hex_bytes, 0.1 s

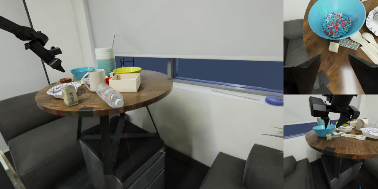R -513 143 866, 34 82 46, 70 11 -71, 59. Camera 230, -2 36 93, 100 5 0

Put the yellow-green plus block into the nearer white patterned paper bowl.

7F47F18CB7E47FA80A4E9
